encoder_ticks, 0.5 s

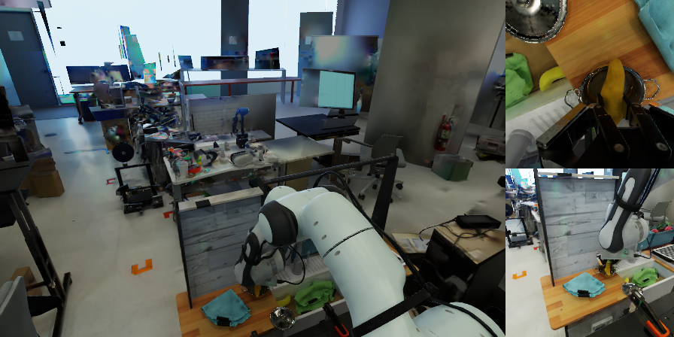R joints 7 65 -5 -95 -1 170 29, 651 20 43, 16 -7 -99, 38 92 0, 25. Camera -129 317 997, 85 -30 -43, -33 -94 0
2129,2791,1990,963,2032,3987,2383,25

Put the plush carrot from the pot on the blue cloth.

2185,2686,1959,860,2067,3974,2441,0
